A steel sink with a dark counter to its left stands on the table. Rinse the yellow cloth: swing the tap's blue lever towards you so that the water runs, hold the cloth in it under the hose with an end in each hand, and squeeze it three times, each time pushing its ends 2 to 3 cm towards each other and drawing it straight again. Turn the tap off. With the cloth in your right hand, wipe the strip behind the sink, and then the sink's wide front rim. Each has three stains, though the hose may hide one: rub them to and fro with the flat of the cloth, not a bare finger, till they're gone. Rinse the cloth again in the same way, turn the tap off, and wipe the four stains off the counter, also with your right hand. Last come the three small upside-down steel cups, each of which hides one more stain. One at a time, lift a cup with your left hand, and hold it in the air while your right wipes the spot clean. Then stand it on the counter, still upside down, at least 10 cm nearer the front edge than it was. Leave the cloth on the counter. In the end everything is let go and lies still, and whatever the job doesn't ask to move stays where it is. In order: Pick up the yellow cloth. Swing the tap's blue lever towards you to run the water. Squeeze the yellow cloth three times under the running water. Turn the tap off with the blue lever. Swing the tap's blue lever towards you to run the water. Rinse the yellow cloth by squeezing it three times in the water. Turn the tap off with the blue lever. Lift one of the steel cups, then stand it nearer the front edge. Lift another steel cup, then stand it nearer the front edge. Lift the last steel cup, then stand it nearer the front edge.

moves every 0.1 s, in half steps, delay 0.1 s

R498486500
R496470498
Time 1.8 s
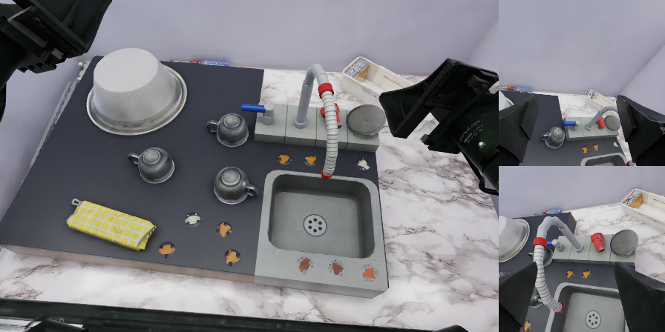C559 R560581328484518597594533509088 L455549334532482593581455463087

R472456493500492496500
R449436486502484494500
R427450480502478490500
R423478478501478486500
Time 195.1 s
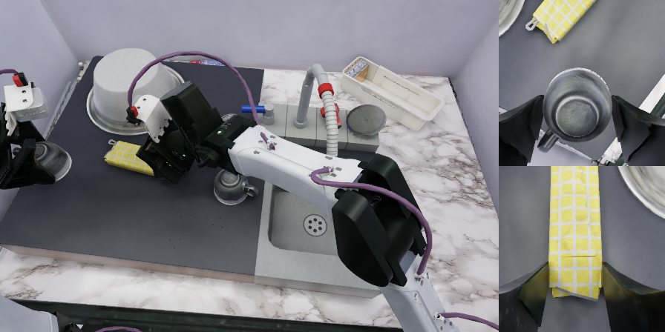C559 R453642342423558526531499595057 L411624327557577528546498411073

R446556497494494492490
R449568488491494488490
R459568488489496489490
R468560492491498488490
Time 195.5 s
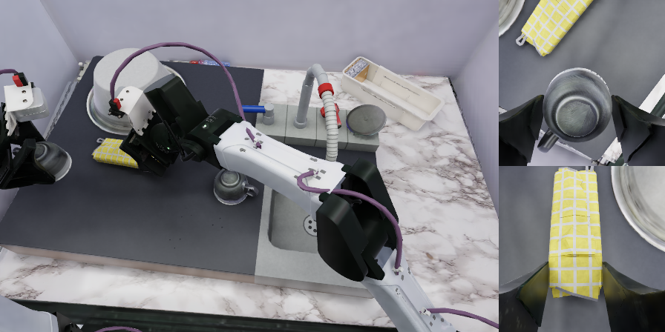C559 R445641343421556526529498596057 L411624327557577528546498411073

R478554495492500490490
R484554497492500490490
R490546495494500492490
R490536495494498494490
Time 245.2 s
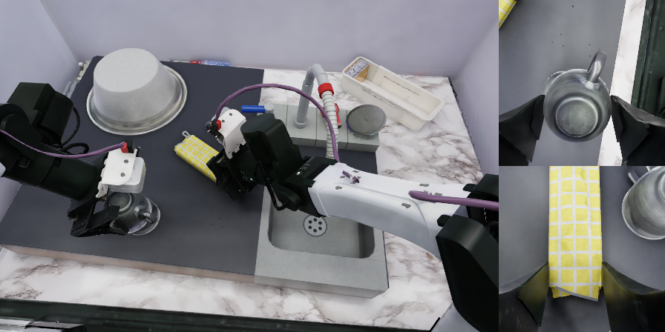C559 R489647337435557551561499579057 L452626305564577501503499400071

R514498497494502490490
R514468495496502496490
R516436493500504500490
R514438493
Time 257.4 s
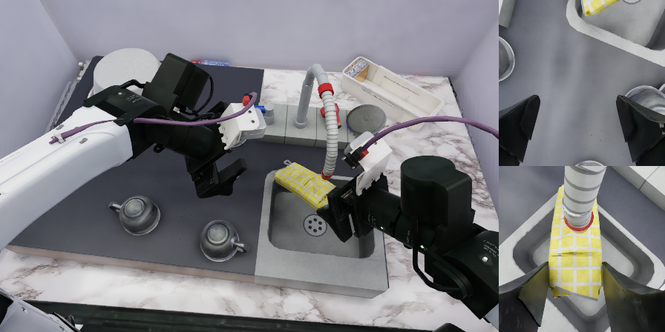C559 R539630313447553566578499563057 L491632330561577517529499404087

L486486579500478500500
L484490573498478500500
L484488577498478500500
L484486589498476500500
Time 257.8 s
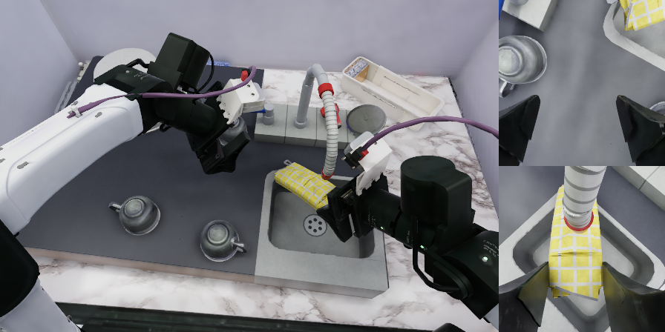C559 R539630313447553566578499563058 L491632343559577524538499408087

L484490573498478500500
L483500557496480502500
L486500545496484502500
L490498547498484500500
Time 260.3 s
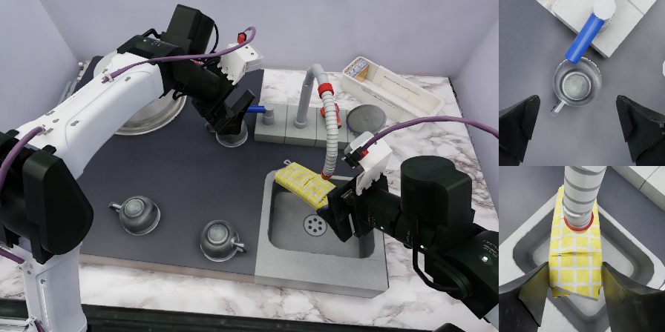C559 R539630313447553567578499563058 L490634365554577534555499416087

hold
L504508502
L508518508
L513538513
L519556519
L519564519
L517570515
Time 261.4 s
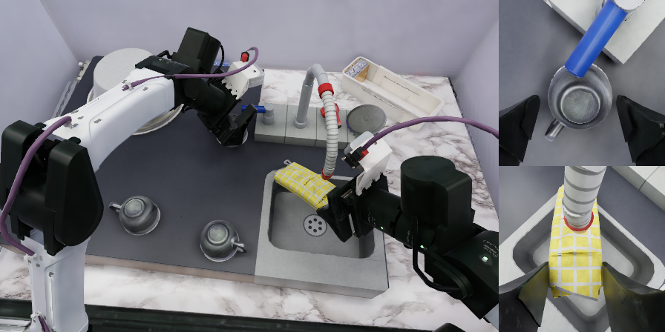C559 R539630313447553567578499563058 L491647367552579533556498417087

L512512503
L510512502
L508512500
L508514498
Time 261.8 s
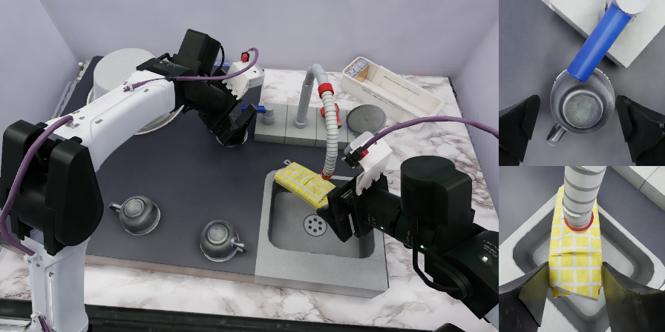C559 R539630313447553567578499563058 L491647368553578534556499417087

L506512498
L506508498
L506502498500500500460
L506502498500500500460
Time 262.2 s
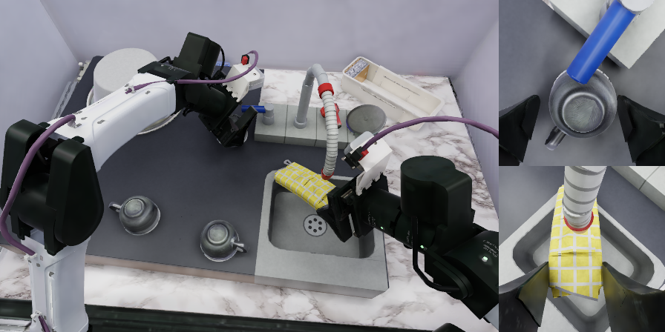C559 R539630313447553567578499563058 L492648368553577534556499417082

L504502498500500500460
L502500498500500500460
L502500498500502500460
L502500498500502500460
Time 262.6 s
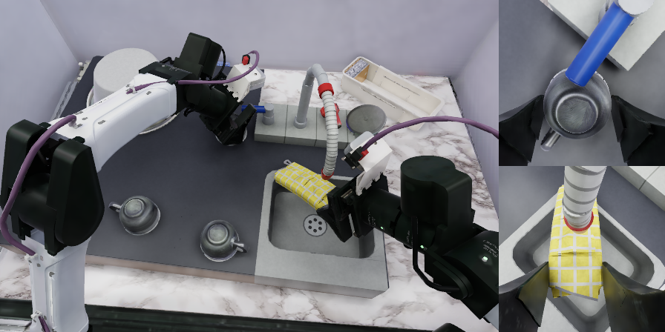C559 R539630313447553567578499563058 L492648368553577535556499417072

L500498496
L498494496
L494484490
L489476485
L477466473
L464456462
L445442447
L433430439
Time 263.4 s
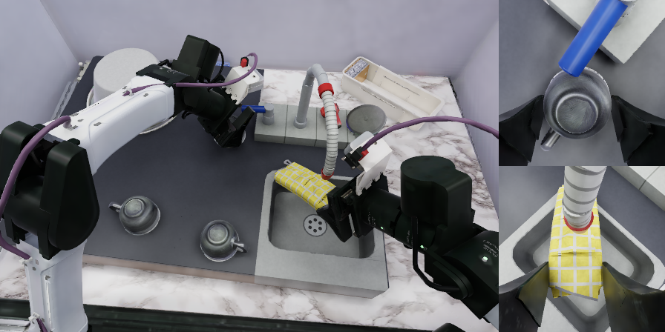C559 R539630313447553567578499563058 L491648365553578534556498417073

L444430453
L434426459
L430426463508502496490
L430428459508504494490
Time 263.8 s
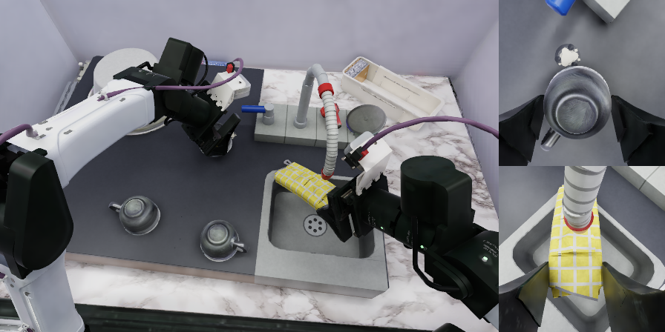C559 R539630313447553567578499563058 L482646357550580532557497418073

L420428460510504494490
L418428464512506491490
L416438462512508491490
L438446469510508492490
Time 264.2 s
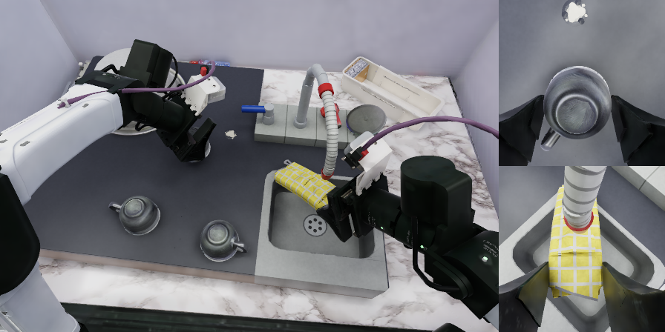C559 R539630313447553567578499563058 L472643352549581533558497419073

L440450469510510492490
L438450467510510492490
L424452460508510492490
L436450467508508492490
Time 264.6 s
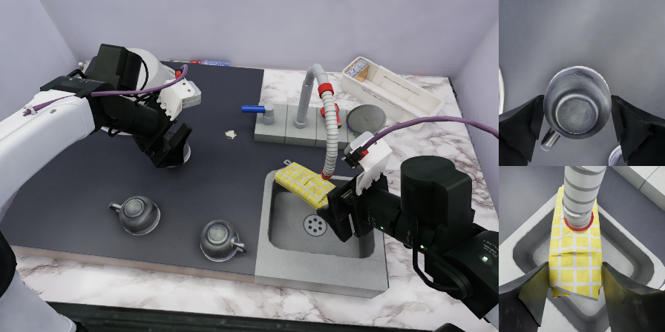C559 R539630313447553567578499563058 L459641348549581533558497419073

L438450465510510492490
L440454461510512492490
L430458451508512492490
L440458461508508492490
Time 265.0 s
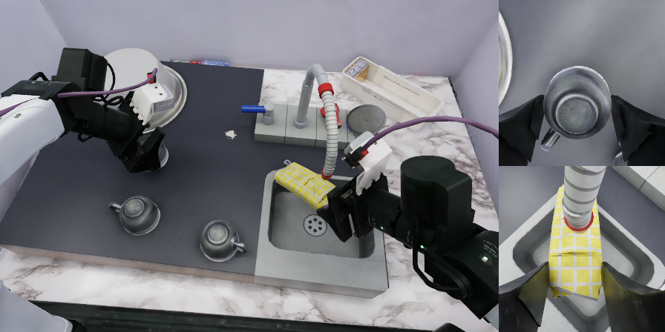C559 R539630313447553567578499563058 L448640344549580533558497419073

L448456463508510492490
L462458464508512492490
L464460464507512490490
L462460466508508492490
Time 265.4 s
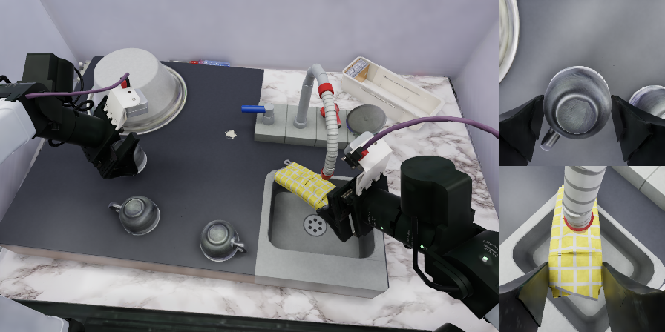C559 R539630313447553567578499563058 L438639340549581533558498419073

L472462469508508492490
L485462473508508492490
L491462474507508490490
L491462476507508490490
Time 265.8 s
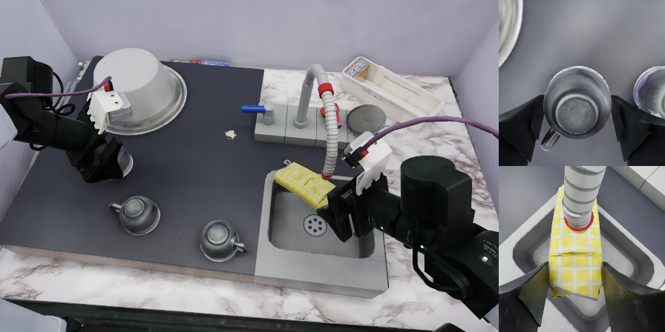C559 R539630313447553567578499563058 L432639338549581533558498418073

L491462476507506490490
L491462476507506490490
L493462478507506490490
L497462480507506490490
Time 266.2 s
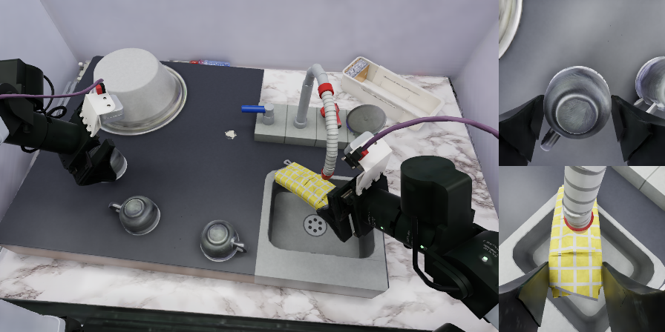C559 R539630313447553567578499563058 L429639337549581532557498418073

L501462482507506490490
L507462486507506490490
L509460488507504490490
L509460488507504490490
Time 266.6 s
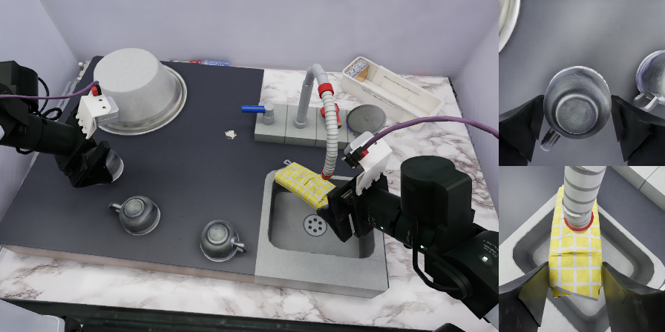C559 R539630313447553567578499563058 L428639336550581532557498418073

L509460488507504490490
L508464492508504492490
L506470496508502494490
L504482502506502496490
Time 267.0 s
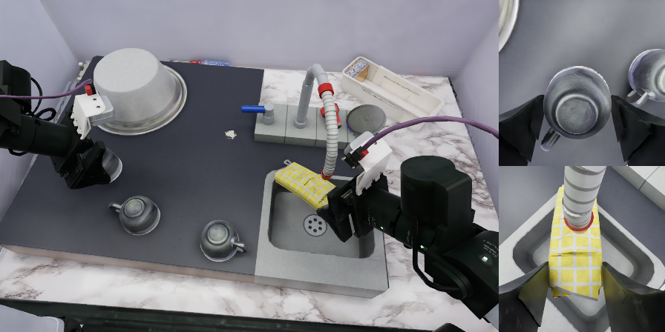C559 R539630313447553567578499563058 L428636334553579533556497417073

L502490506
L500496508
L498500506
L498502504
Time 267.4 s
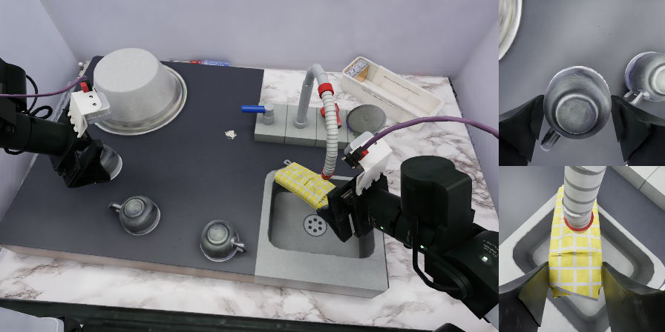C559 R539630313447553567578499563058 L429634334554577534555498416073

L498504502
L498504502
L498504502
L498504502
L498504502
L498504502
L498504502
L498504502
L498504502
L498504500
L498504500
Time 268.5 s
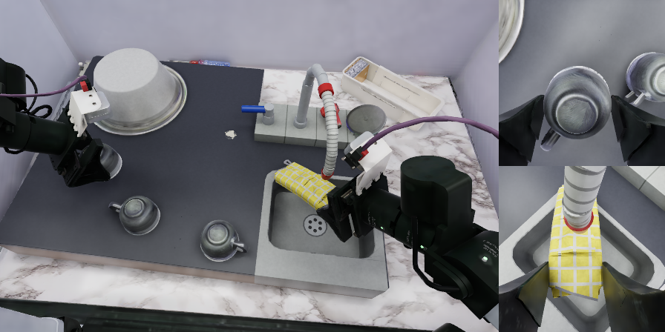C559 R539630313447553567578499563058 L429633334554577534555499416073

L498504500
L498504500
R486496493 L500504500
R473490485500496500490
R451482472502494502490
R434474463502490504490
R434466465502494504490
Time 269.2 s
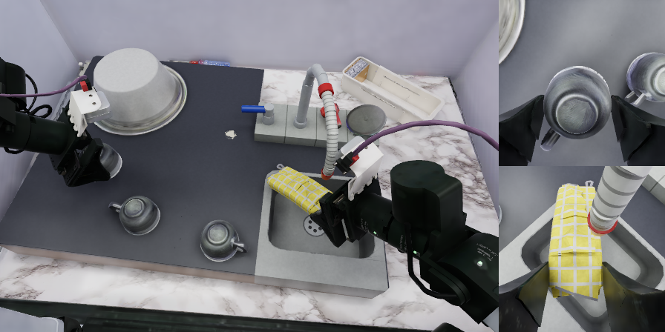C559 R534630310445553564575499566058 L429633334554577535555499416073

R432458469504496506490
R433450473506498506490
R429446472506498506490
R449454482506502506490
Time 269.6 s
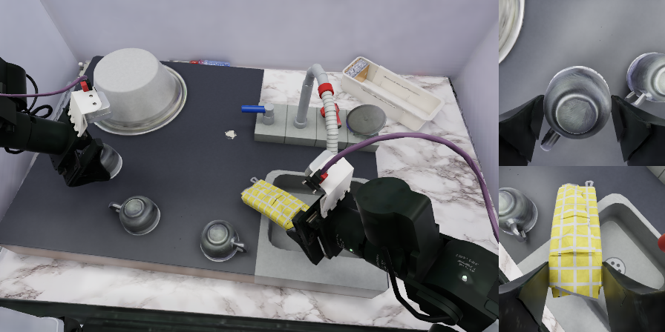C559 R522628302439553559570499572058 L429634334554577534555499416073

R447452487504504506490
R443454485504504508490
R427448480506500508490
R443454483506500508490
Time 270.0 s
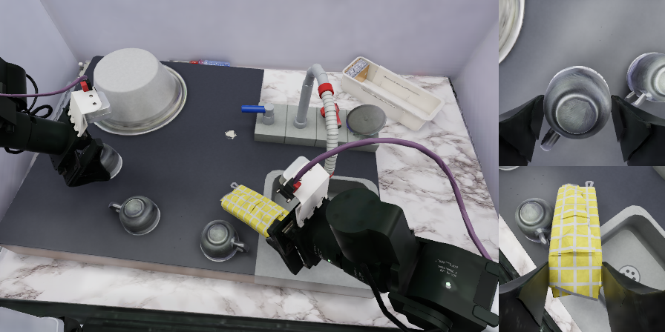C559 R513625298437552558567499574058 L429634334554577534555499416073

R440452497506504510490
R432450509506508510490
R416448510506508510490
R413454528506512510490
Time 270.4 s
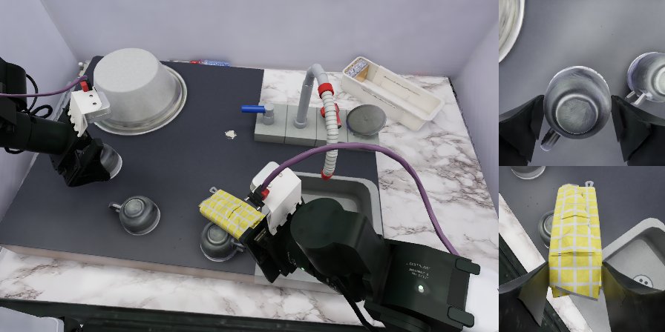C559 R503623295437552557566498575058 L429634334554577534555499417073

R422462552504520510490
R437466565504524510490
R454472576504528510490
R470478590504530510490
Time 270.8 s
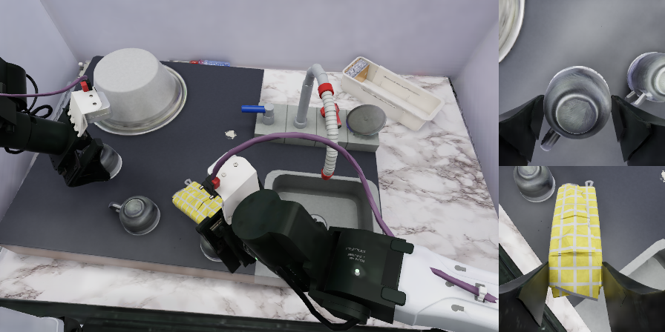C559 R491623299439552560569498572058 L429634334554577534555499417073

R481480605504534508490
R488478581504526508490
R490480577504526508490
R494482578504526508490
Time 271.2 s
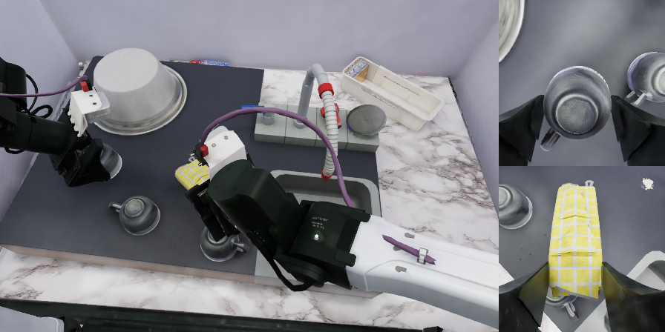C559 R488625312448553567578497563058 L429634334554577534555499417073

R493484596504530508490
R496484582504526506490
R498488580504526504490
R498486582504528504490
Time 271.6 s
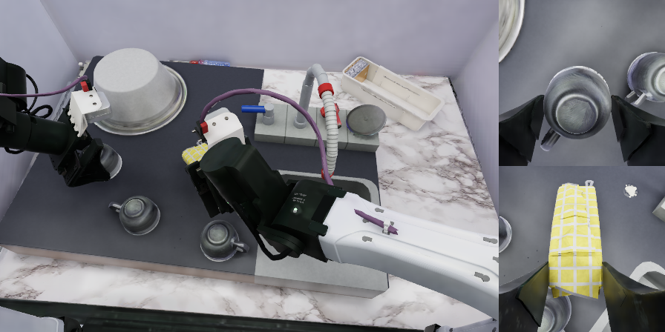C559 R488627323456553572584498554058 L429634334554577534555499417073

R497488596504532506490
R504490580504528504490
R508498578502526502490
R504498580500526502490
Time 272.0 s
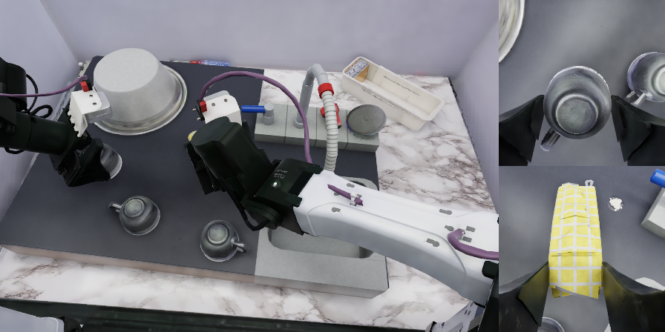C559 R487630334464554577590498544058 L429634334554577534555499417073

R498498590500528502490
R506516590496528498490
R514532571492524494490
R513536553492520492490
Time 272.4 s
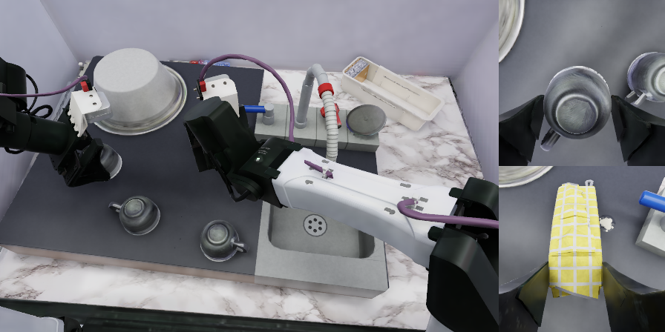C559 R485632347472553580594500534058 L429634334554577534555499417073

R512534537490514495490
R509526526492512494490
R511520519492508496490
R509514518494506496490
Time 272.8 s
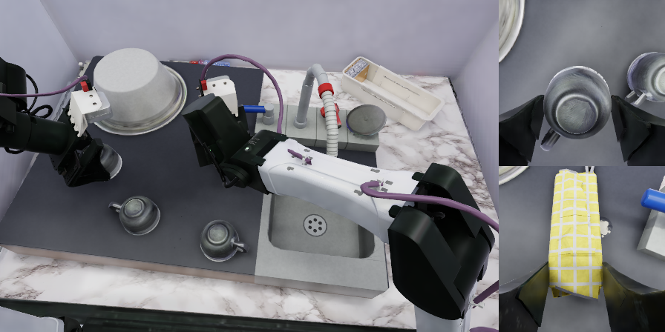C559 R485640352477558578596499529058 L429634334554577534555499417073

R509512514494506496490
R507508512494504496490
R506508510494504496490
R506508510494502496490
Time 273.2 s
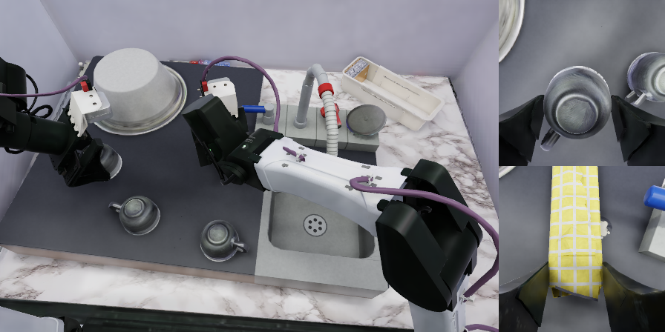C559 R485643353479559578596498527058 L429634334554577534555499417073

R506510510494502498490
R506508508494502498490
R506502506494502498490
R504498506
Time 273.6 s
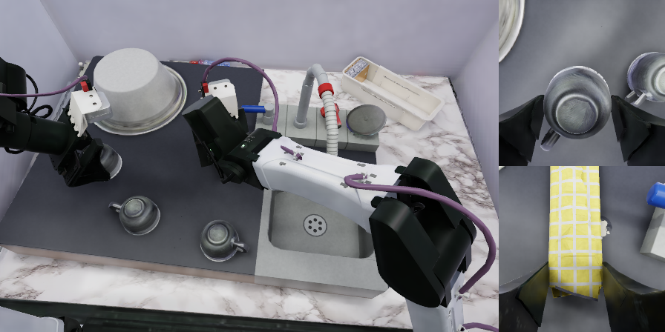C559 R486645354480561577596498527058 L429634334554577534555499417073

R504494504
R504494504
R504496504
R504496504
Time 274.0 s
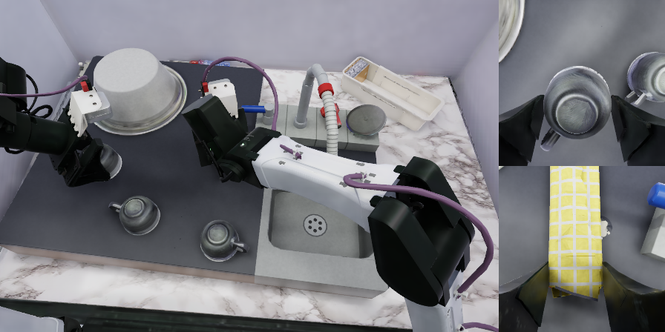C559 R485645354480561577596498527058 L429634334554577534555499417073

R504500502
R504502500
R502504498
hold
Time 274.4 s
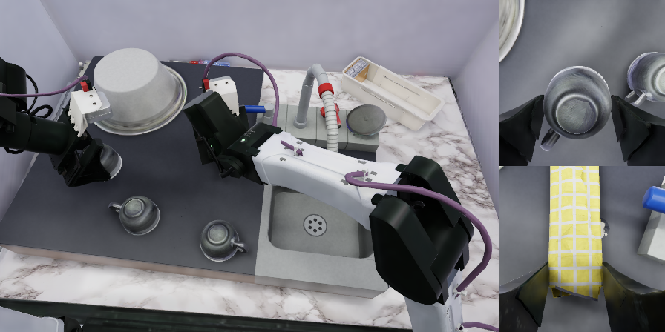C559 R486644355481562576597498526058 L429634334554577534555499417073

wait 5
R498500500
R498504500
R498512502
R498520504
R499526514502502500490
R501532522
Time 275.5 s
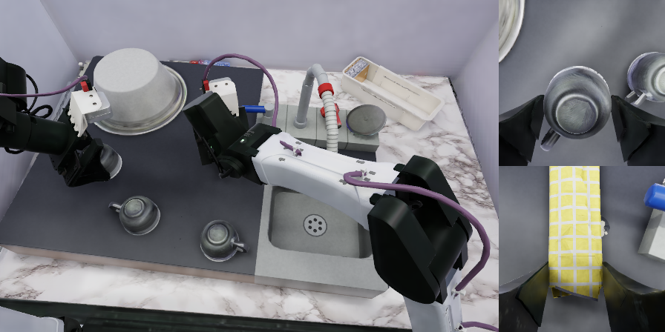C559 R486645355481563575597498526058 L429634334554577534555499417073

R506528536502506500490
R508518546502508500490
R513518551500508498490
R515518551498510496490
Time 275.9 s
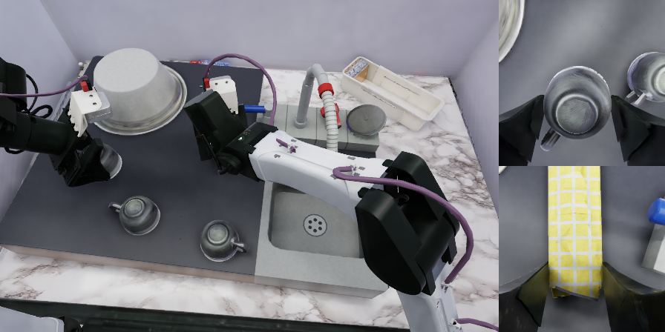C559 R485647360481561577597499524058 L429634334554577534555499417073

R516518543496508496490
R516518537496508494490
R517518527494506494490
R515518521494504492490
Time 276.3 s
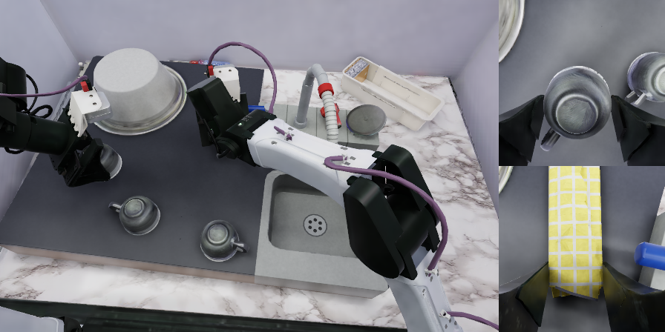C559 R486647368484560579598500520057 L429634334554577534555499417073

R514520505494502494490
R512522491494500494490
R508524468496496494490
R508526450496494494490
